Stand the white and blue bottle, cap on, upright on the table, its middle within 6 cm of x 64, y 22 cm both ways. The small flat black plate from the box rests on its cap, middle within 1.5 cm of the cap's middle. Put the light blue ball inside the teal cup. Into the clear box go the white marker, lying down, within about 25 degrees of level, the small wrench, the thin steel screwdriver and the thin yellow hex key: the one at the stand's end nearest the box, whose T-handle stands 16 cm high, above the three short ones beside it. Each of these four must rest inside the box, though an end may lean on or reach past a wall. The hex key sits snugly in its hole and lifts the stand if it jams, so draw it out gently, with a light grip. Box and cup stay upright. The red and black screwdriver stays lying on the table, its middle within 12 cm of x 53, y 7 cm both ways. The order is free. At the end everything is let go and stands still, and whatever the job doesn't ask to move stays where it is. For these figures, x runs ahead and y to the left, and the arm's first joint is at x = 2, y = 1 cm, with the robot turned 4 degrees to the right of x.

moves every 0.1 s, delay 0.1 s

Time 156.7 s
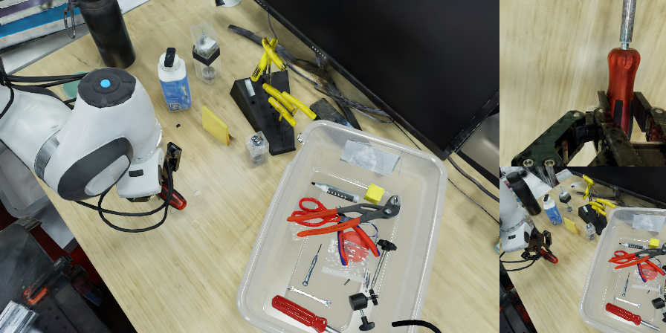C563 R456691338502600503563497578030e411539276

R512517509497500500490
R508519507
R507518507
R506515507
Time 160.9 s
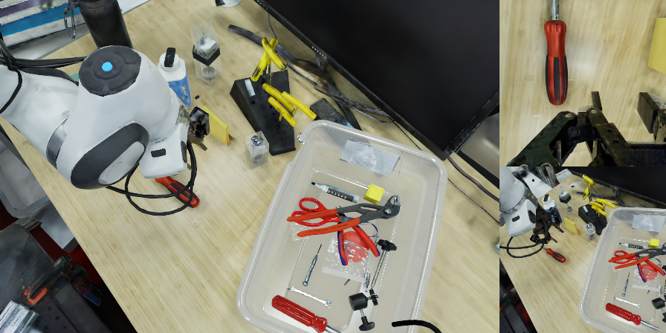C563 R474674349517596522559472575041e410537270

R538475514511499491500
R526483512507499494500
R528484516507499494500
R531483519508498494500
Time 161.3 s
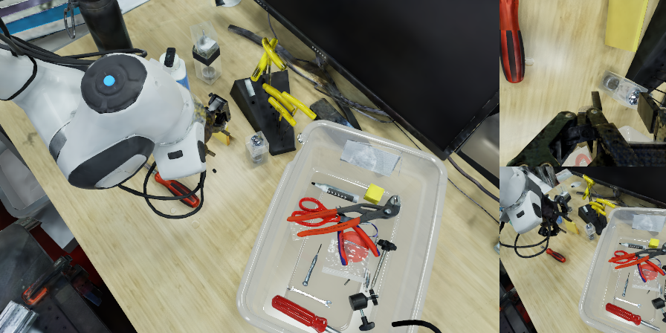C563 R485666351526591532556458572041e411536269

R538482523510498493500
R531489519507499494500
R532491520507499494500
R524497517505499495500
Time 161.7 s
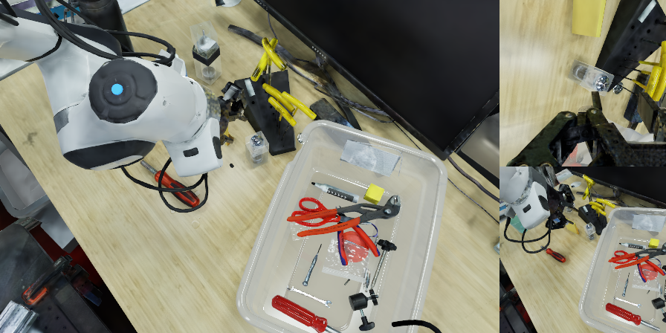C563 R493660355532585541552448568041e412537269

R525496519507499495500
R522497517506499496500
R526494519507499495500
R522496517505499496500
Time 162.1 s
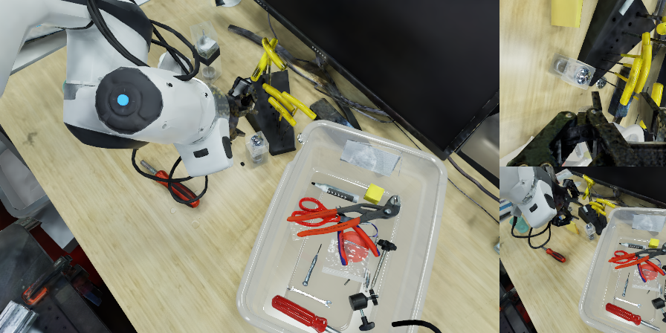C563 R498658357536581546549442565041e416538271

R524496519505499496500
R524496519505499497500
R524496518505499497500
R523497517504500497500
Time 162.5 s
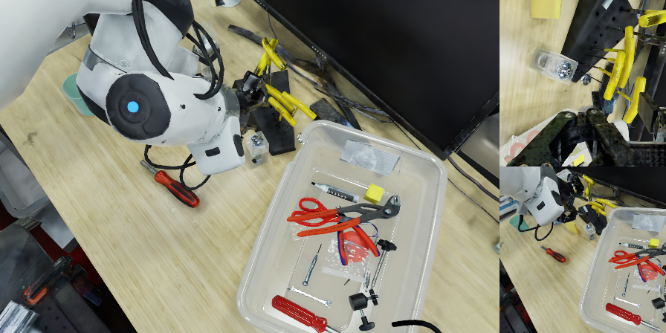C563 R503655359539578550546437562041e421540271

R521497516504500498500
R517499514503500499500
R514501513503499499500
R512501513503499498500
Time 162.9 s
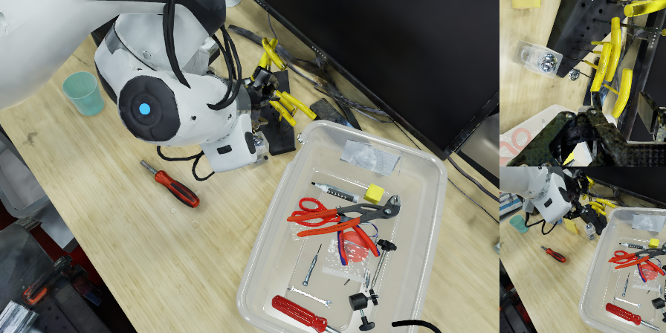C563 R508654361541575552545434560041e424541272

R512500514504499498500
R514499514505499498500
R513499514504499498500
R511501512503499498500
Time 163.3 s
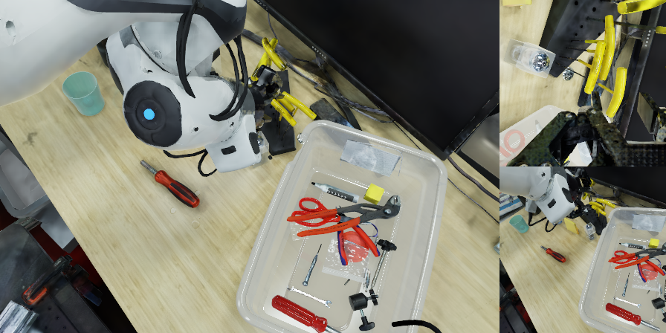C563 R510653362542573554543432559041e424542273

R508502510
R506502509
R505502509
R505502508
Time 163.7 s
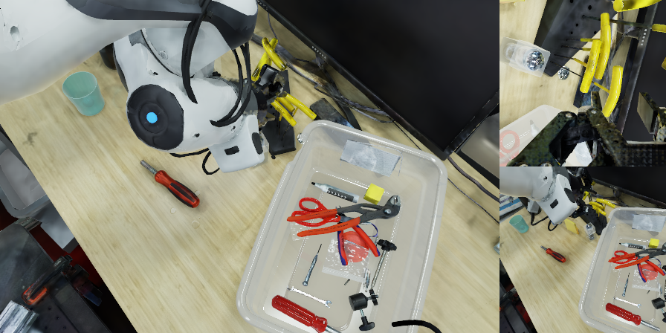C563 R511653363543572555542430558041e424542274

R505502507
R503502504
R502502502
hold
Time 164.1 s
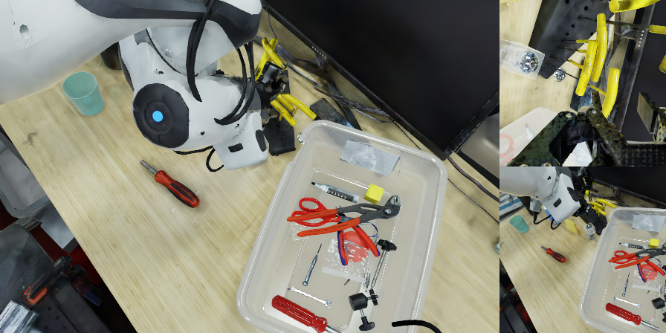C563 R512654364543571556542430558041e425543275

hold
hold
hold
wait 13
R502505506500500500489
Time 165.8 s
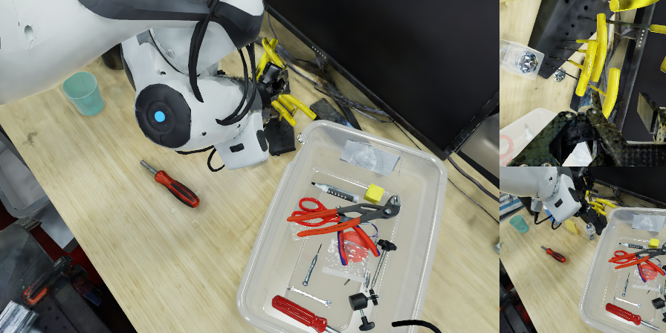C563 R512654365543571556542430558041e425544276

R505511513500500500489
R505511513500500500492
R509516516
R512519517
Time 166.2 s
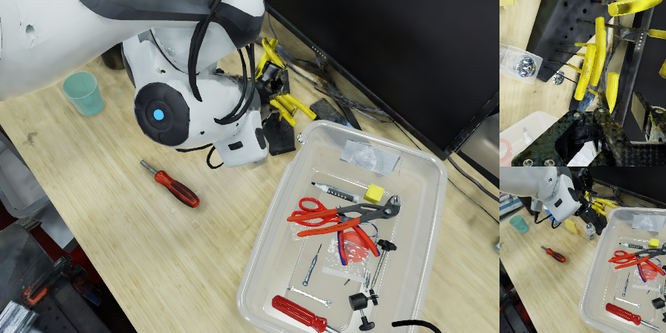C563 R512655366543571556542429557030e426544277

R512518515
R513519514
R512517513
R512516512
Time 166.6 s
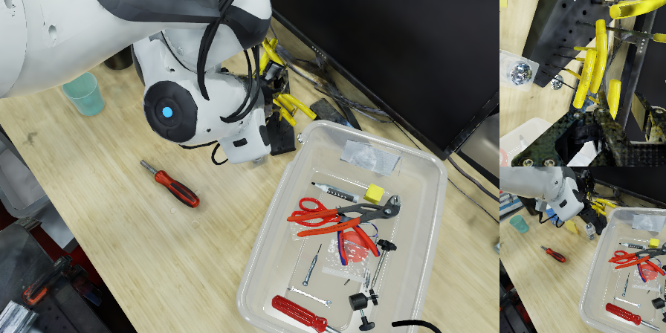C563 R514658370543571556542429557030e428547280

R511514510
R510514510
R510514510
R510514510
